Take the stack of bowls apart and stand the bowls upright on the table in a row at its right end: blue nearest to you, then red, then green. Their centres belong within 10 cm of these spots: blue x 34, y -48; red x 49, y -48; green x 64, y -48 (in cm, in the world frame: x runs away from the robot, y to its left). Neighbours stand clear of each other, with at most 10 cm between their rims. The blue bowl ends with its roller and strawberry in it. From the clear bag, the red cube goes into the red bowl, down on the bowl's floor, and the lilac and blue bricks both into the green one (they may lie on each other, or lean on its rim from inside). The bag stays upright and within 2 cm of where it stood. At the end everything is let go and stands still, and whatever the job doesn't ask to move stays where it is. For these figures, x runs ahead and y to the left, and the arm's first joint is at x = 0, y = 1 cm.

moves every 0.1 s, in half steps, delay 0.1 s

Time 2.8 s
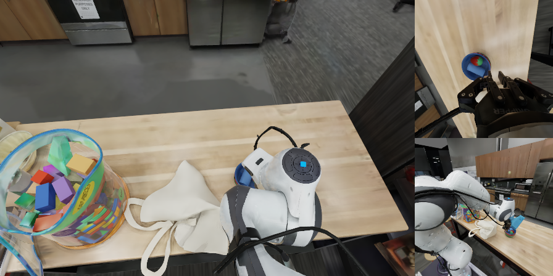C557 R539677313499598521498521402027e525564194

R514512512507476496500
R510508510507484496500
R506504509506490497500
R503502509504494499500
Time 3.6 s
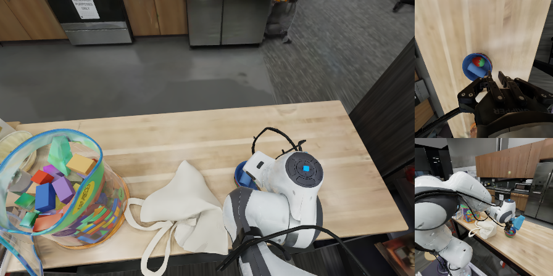C557 R541679315498597523506523403027e526564195

hold
hold
hold
R493518507
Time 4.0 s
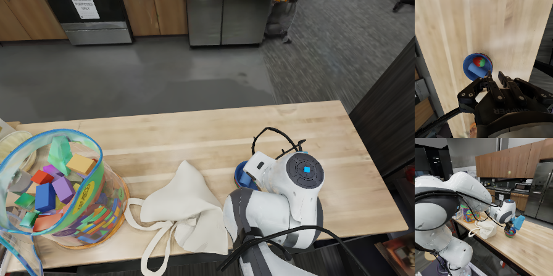C557 R541679315498597524507524403027e526564196

R489532511
R487536513
R488540514
R491538514
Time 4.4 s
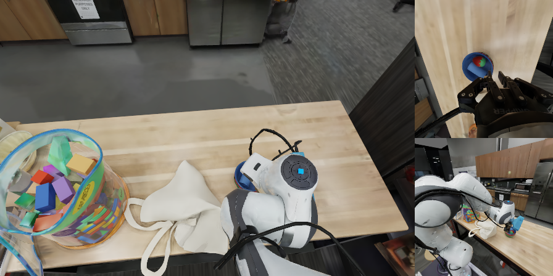C557 R539684316499597524508524403027e525564200

R493534513
R496526510
R497520508
R497518508
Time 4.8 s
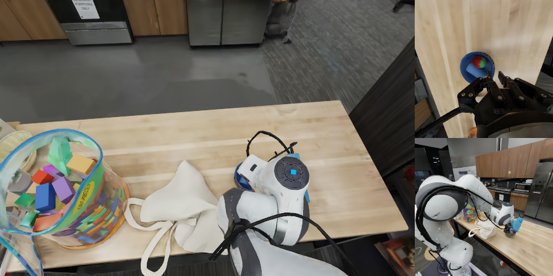C557 R539687317500597524508524403027e524564204

R497518508
R497520508
R496520507
R497516506
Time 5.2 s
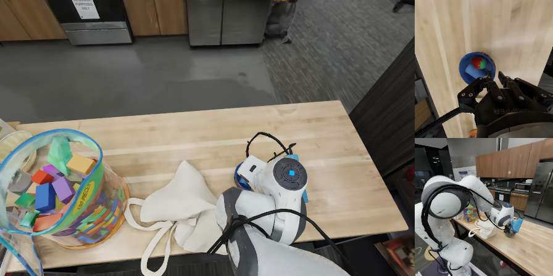C557 R539690318500597524508524403027e523564207

R497510506
R496504504
R496500504
R496500504
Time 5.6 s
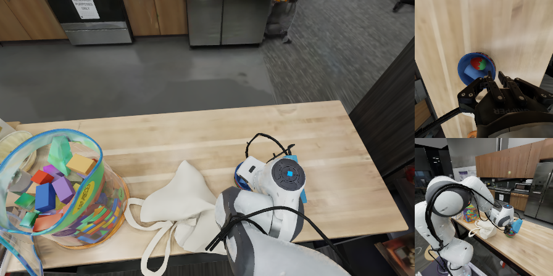C557 R539691318500597524508524403027e522564208

R496500504
R497500503
hold
hold
